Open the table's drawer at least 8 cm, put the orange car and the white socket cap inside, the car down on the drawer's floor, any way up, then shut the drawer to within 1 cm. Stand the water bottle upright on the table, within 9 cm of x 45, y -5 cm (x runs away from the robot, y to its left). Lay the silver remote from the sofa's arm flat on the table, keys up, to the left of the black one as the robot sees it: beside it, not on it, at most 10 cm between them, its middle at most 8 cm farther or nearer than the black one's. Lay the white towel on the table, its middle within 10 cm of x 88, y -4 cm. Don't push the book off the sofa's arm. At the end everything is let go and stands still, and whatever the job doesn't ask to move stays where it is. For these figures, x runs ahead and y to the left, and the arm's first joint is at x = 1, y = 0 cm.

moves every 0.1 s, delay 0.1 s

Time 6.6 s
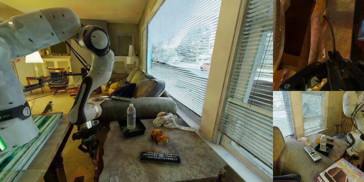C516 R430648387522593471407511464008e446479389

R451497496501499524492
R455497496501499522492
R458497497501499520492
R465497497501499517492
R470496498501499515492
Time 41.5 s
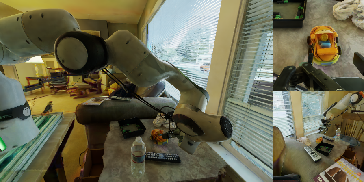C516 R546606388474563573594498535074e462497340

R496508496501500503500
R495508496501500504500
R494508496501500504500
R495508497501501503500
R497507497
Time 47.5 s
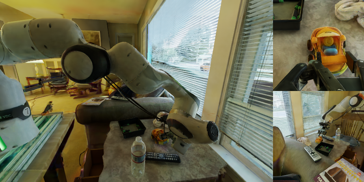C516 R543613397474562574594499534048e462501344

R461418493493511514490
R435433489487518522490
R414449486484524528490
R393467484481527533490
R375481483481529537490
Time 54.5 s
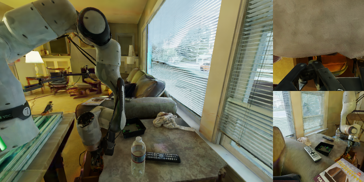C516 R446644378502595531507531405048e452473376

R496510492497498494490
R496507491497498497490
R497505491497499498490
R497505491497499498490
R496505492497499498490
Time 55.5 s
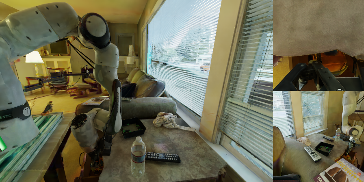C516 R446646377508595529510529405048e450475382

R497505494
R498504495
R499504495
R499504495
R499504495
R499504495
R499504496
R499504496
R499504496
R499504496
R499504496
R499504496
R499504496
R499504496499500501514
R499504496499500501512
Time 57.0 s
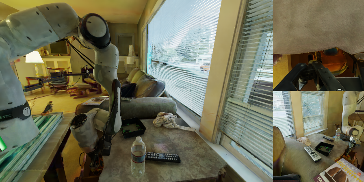C516 R446646377508595529511528405048e449475382

R499504496499501501512
R500503498500500500506
R503500503
R505498506
R504495506
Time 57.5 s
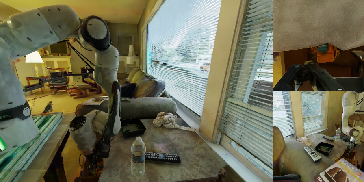C516 R444648375507596527511527404060e450477383

R501493504501500501500
R496488503
R493483502500500503500e496483498
R488474502500499505500
R484465503501498508500
R480454506502497513500
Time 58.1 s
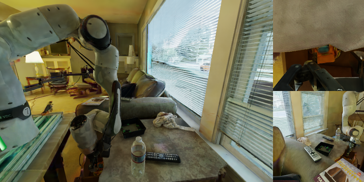C516 R444647375506596527511527404060e450475382

R479447508504496516500
R483446508504497516500
R487449506504498515500
R490458503503499511500
R491467501502499508500
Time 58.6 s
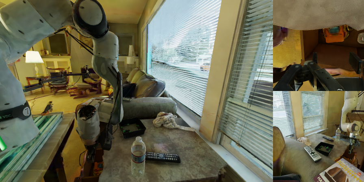C516 R438634378487594530512532406060e450465373

R492477500501500505500
R492483500501500504500
R493487500
R495489500
R497489500
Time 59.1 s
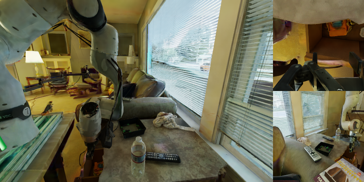C516 R436630378482593532510534407060e451460368

R497489500
R499490500
R500492499
R500495500
R500498500
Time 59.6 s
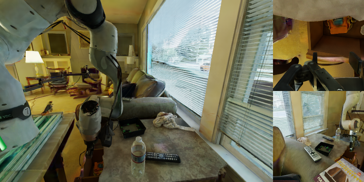C516 R436628378481593532510535407060e450458367

hold
R499502500
R499502500
R500502500
R500502500
R500502500
R500502500
R500502500
R500502500
R495504501500499501495
R491505502500499502495
R478509506500498505483
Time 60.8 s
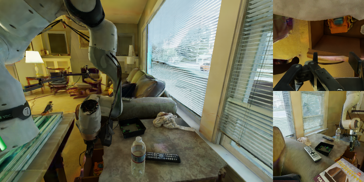C516 R435627378481593533510535407057e450457366

R467512509501497508487
R452517513501495512470
R441520515502494514479
R435526516502494515461
R433531516502494516470
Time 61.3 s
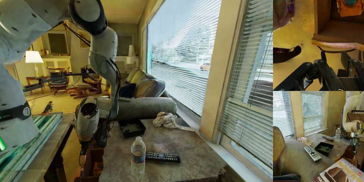C516 R422630382469589533510538408029e452463368

R447546512502496512477
R461559509502498508486
R485557506502500502500
R504551504502502498500
R523536503502503493500
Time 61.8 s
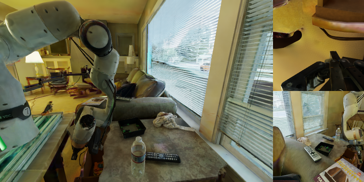C516 R405643386456584532510540409001e455479373

R535522504503504490500
R543512505503505488500
R548507507503505487500
R554505508504506486500
R558503508504506485500
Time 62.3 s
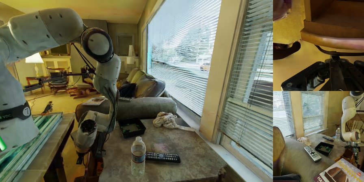C516 R415650387465587534509539408001e456485373

R559502508504506484500
R559501508503505484500
R551501507503504487500
R543500506502502490500
R534500504502501492500
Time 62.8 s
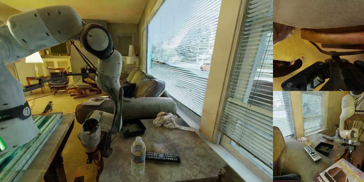C516 R431651389479590537508540409001e455482373

R528500504502501493500
R521499503502501494500
R517499502502501495500
R514499502501500496500
R513499502501500496500
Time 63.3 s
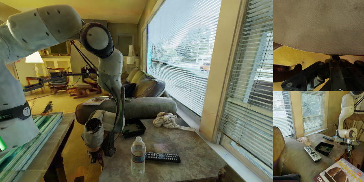C516 R435651389482591538509540409001e455482373

R513499502501500496500
R513499502501500496500
R512499502501500496500
R508499501501500497500
R504499501e501499497
hold
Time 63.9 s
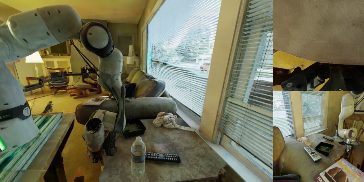C516 R439651390485591538510540409001e455481374

hold
hold
R498497500
R496495500
R490486499
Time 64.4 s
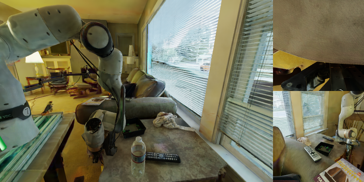C516 R439651390486591538511540409001e455480374

R484478499
R484453499501500503500
R485430498500498505500
R490411505500493505500
R495400509499487504500
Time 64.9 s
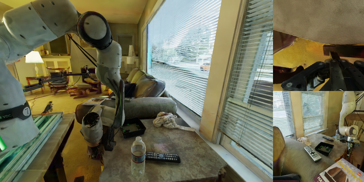C516 R437640391485591540511541410001e453471372

R501404527499474497500
R503413541499464490500
R504427556500454485500
R503438564499449482500
R504447567499446480500
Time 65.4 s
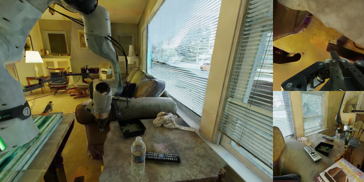C516 R443609406479591537548542423001e439444369

R506451568500446478500
R508456568500445479514
R513460567500446479506
R516465569499446482514
R515470571499445484505
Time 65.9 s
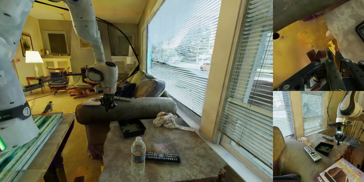C516 R448591434484595525595522479010e420432378

R516476572498444486523
R518482573496444487514
R519488573495443488530
R521495575494442488521
R522501575493442488535
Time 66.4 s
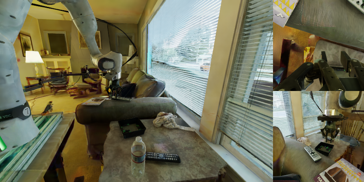C516 R454576462488598514587503549035e412432385

R523506576493443488528
R521509568493450489530
R519512560493457490521
R515515545494468493515
R512516533495477495506
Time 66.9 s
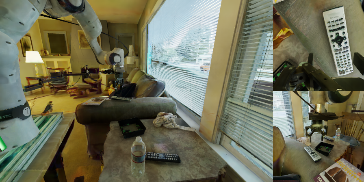C516 R461570486496600504540498592076e413441395

R508517520496486496500
R505517511496492497500
R502516505497495498500
R500515503497497498500
R499515502497497498500
